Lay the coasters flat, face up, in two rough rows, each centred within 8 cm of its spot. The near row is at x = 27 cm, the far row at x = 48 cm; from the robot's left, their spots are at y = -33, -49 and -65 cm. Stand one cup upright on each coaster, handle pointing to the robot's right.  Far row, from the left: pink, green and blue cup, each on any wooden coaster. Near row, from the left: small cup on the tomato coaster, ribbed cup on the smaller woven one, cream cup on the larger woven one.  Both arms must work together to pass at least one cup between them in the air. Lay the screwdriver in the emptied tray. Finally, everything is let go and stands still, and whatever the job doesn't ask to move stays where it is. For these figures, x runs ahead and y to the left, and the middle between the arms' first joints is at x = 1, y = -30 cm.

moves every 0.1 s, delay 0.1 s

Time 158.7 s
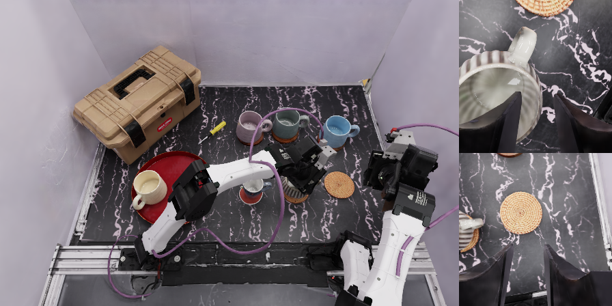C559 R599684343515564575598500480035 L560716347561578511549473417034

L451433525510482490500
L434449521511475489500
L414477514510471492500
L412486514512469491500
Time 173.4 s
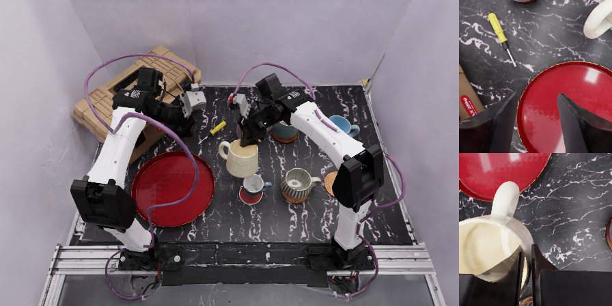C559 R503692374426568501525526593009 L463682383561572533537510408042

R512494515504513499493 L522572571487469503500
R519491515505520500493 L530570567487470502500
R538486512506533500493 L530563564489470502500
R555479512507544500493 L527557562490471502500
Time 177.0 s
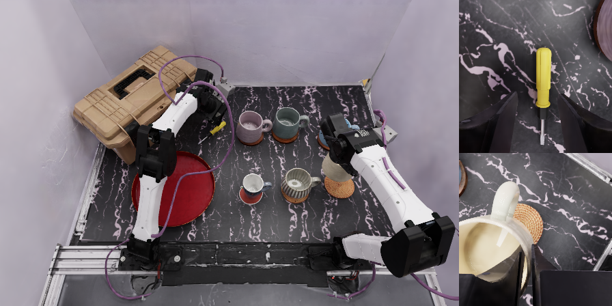C559 R594693352567567532550492414009 L479724422538584539572500431042

R498499500
hold
hold
hold
hold
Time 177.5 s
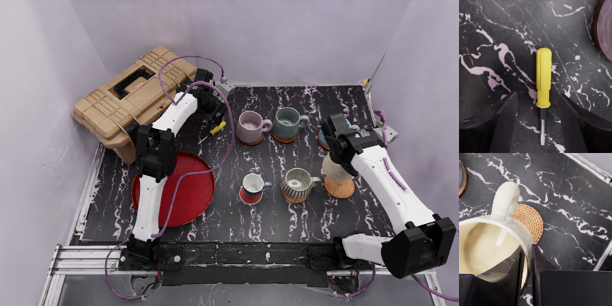C559 R595692352566567533550492414009 L479724422538584539572500430042

hold
R505505504507505496493 L505503501504501498494
R510509508515511490493 L509506503507502497494
R515534502513517492493 L509518500505502498500
R516556496508522496493 L509520499505502498500
R516563494500520505493 L506516498503501499500
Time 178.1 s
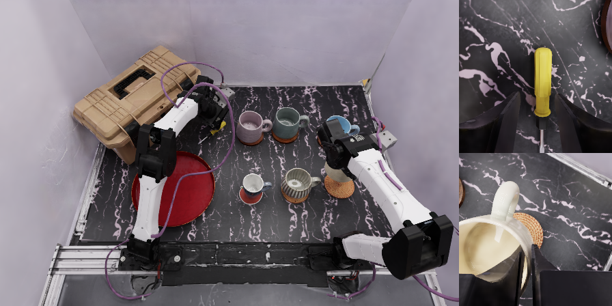C559 R597697351573561531543495410009 L479731422538584539572500430037

R515562495494517512493 L500516494500500500500
R512546495495512510493 L499505497
R505535493495506506493
R498525494496501503493
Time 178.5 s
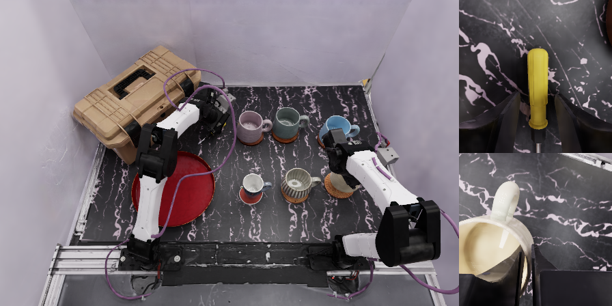C559 R604712348575564515526492404009 L480737420538584539571500430037

R495519496496499503493 L499499498
R494514497497499503493 L499500497
R494513498497499503493 L499500497
R494513497496499503493 L499500497
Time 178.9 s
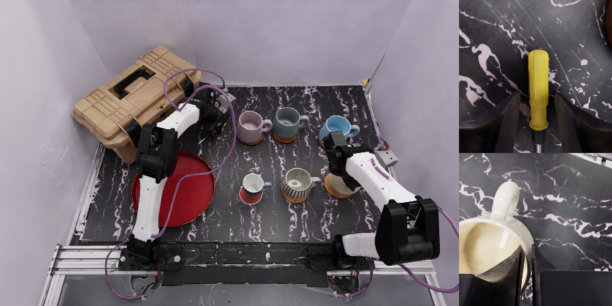C559 R604714348575564514525492404009 L480737421539583540571500430037

R495513496496500503493 L499500497
R495511496496500503493 L499500497
R496508497497500502493 L499500497
R497504499 L499500498
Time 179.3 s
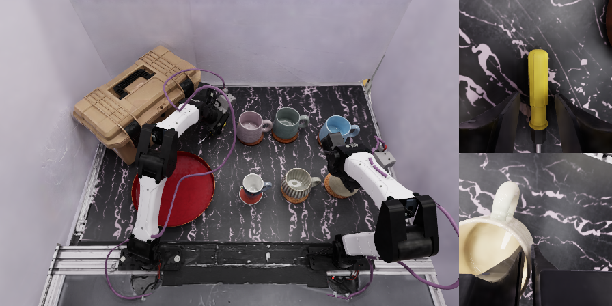C559 R603716347574566513526489404009 L480737421539583540571501430037

R499501499 L499500498
L499500498
L499500498
L499500498
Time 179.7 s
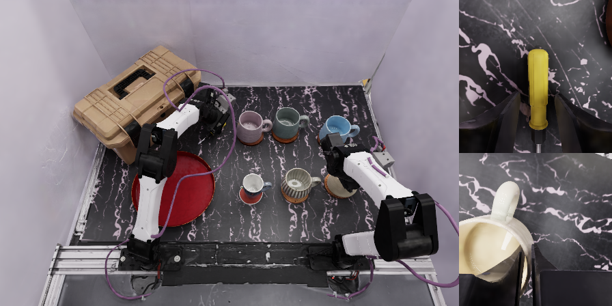C559 R603717347573567512526489404009 L480737420539583540571501430037

hold
hold
hold
hold
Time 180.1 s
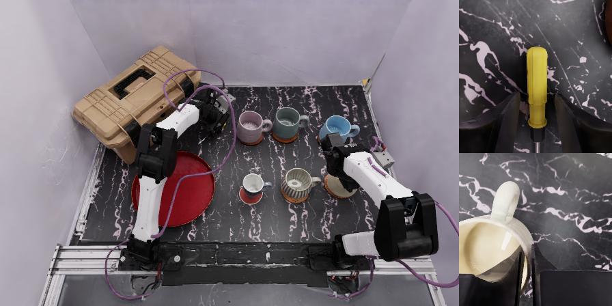C559 R603717347573567512526489404009 L480737420539584539571500430037

hold
R499496500501501500527 L500499501500500500471
R498493500501501500527 L500499501500500500471
R496483497500500500523 L500495501500500500480
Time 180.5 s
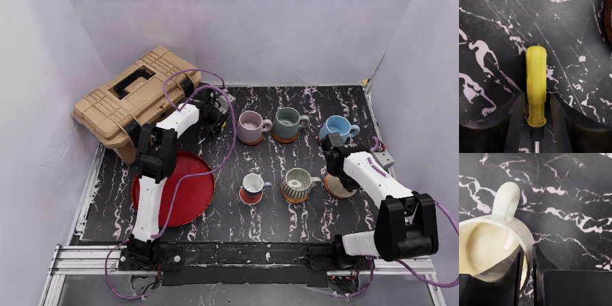C559 R603717347573567512525490404022 L480737420539584539571500430023

R494473495497499500500 L500491501500500500491
R487456495494489501500 L499483499499500500490
R483444494492481502500 L498475497498500500490
R484443496495465502500 L498457498
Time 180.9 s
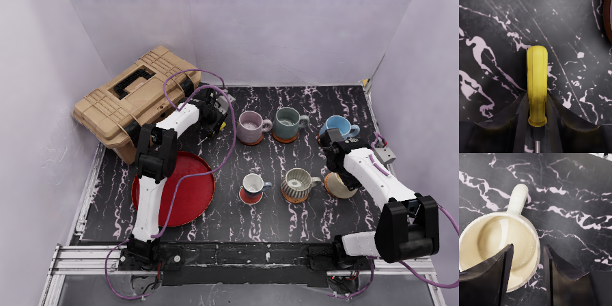C559 R600710349573567516528492404035 L479736418538585536571498430018

R488447498497452501500 L499439502
R491459495499441501500 L496427500505501498490
R490467498501433499500 L493422495507502497490
R490477498500433497500 L486435480510503496490
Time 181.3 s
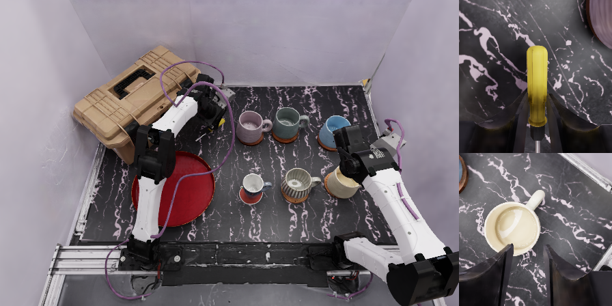C559 R598692347560566546562498421035 L479725416537586534571497430018

R488480501501432496500 L479450470514504494490
R487479503502440496500 L470477452511504495490
R486480504503447497500 L466495446510503496490
R485490507500460499500 L467505447509503496490
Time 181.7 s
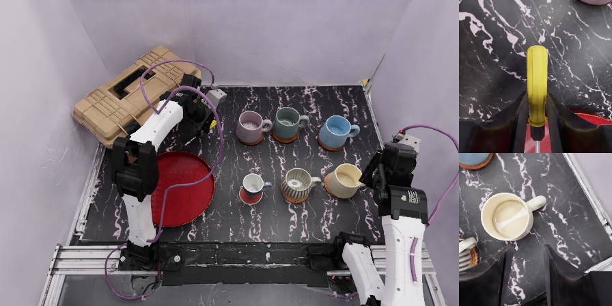C559 R602685341536564568588499453035 L470712400538585537571499429018

R489494508500471501500 L468511445508504496490
R489494509501480501500 L469510446508504496490
R489495509502484501500 L469509448509504496490
R489492509503488501500 L474515458510504496490
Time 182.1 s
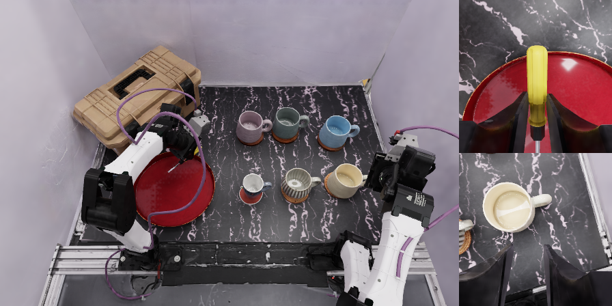C559 R602686341523567571596498471035 L457717375538585537571499430018

R491491508504490500500 L478523467510504497490
R493491507504492500500 L487533484508504497490
R493491507504492500500 L494539496506503498490
R494491507504493500500 L500535502502502498490
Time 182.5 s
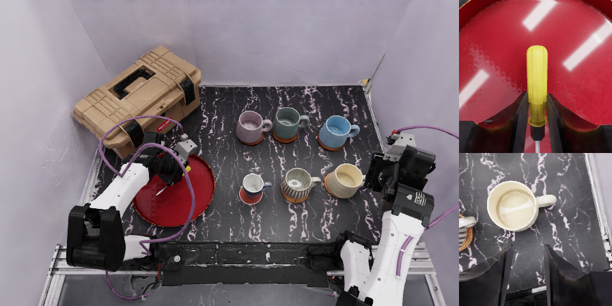C559 R601686341519567572597499475035 L449726359538583540571501430018

R496492506503495500500 L502530503500500499490
R498495504502497500500 L502519506
R500498503 L503511508
R501499502 L502505510
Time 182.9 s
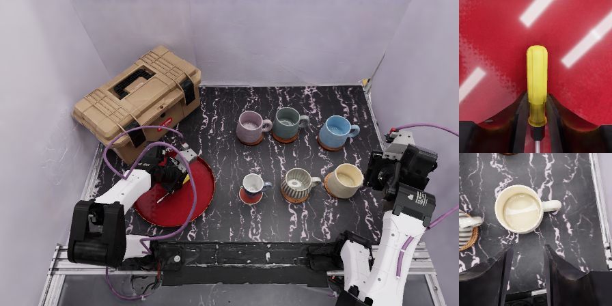C559 R599684342515565574598499481035 L448734356538584538571499430018

R501499501 L502504510
R502499501 L502505508
R502499501 L502505508
R501499501 L502504506
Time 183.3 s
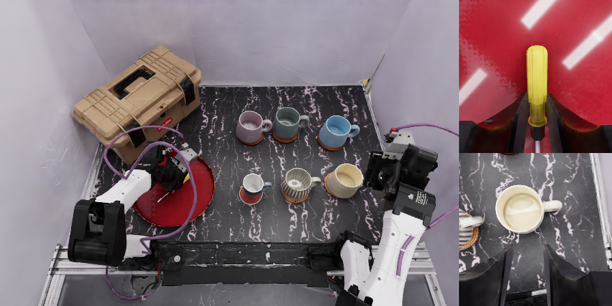C559 R599684342515565575598500481035 L448734358538584539571500430018

L501502504
L502500502
hold
hold
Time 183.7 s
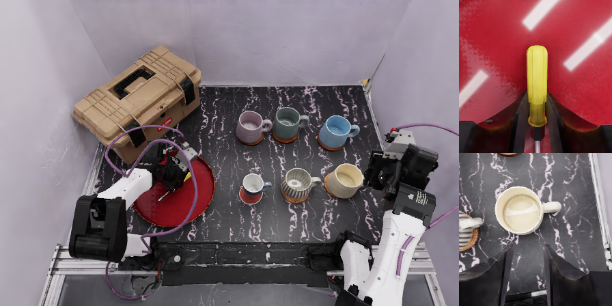C559 R599684343515565575598499481035 L448735359539583540571501430018

L501501498
L501501498
L501501498
L501501498
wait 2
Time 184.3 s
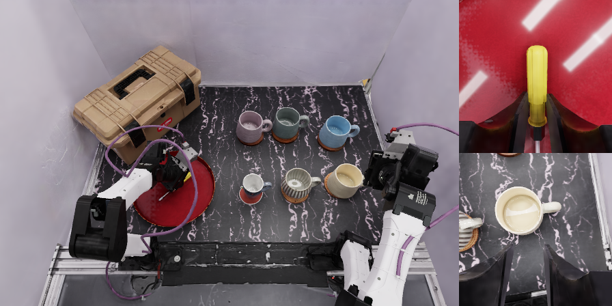C559 R599684343515564575598499481035 L449735359539583540571500430018

hold
hold
R500500500500501500540 L500497499499500500540
R500500500500501500540 L500494499498500500540
R500500500500500500540 L501484496497498497540
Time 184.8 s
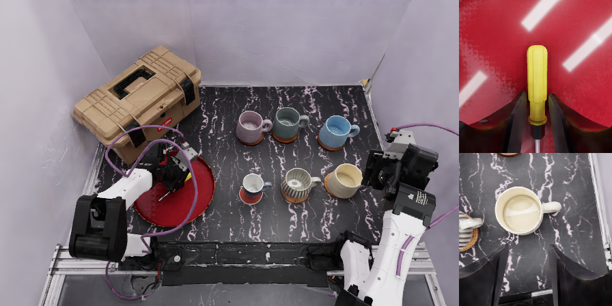C559 R599684343515565575598499481059 L449735359539583540571500430039

R501500500500500500520 L503473494496497495538
R501500500500500500515 L500450491503492489533
R501500500500500500506 L495429489511487485520
L486414480517480483500
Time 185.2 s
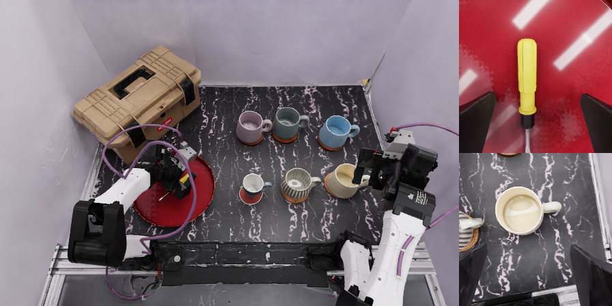C559 R599684343515565575598499481091 L449729356542582539574494432091

L482410471519476483500
L476419465512473490500
L472426465505472497500
L477435472498476501500
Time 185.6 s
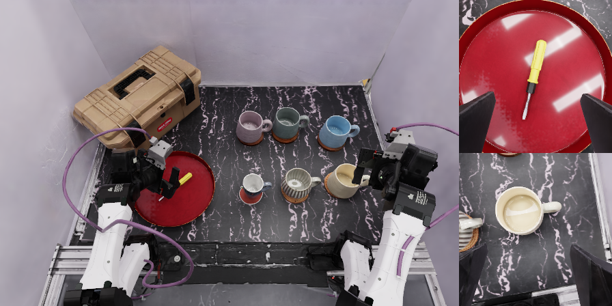C559 R599684343515565575598499481091 L443702350540562568587498451091

L478447477494479503500
L485466484494486503500
L490476490497492503500
L493488495498496503500
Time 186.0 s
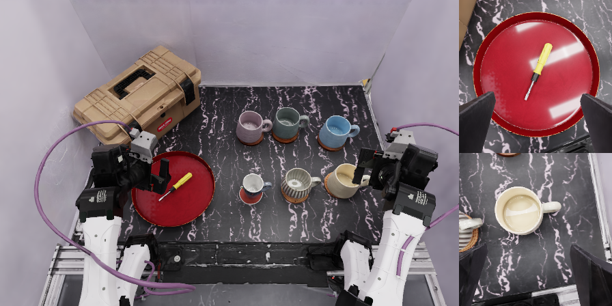C559 R599684343515565575598499480091 L440684345529561574593498464091

L494491497500497503500
L494491498501497503500
L494490500502497503500
L493490500502497504500
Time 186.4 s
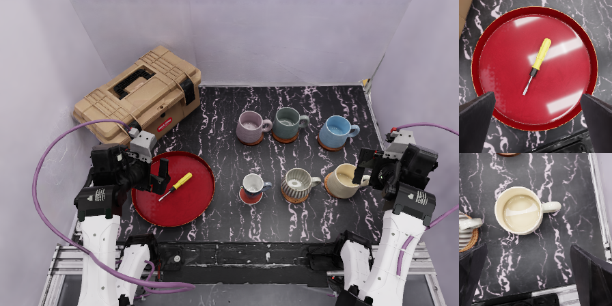C559 R599684343515565575598500480091 L439685344529563572594497465091

L493489500502497504500
L494490501502497503500
L496495501
L498499500
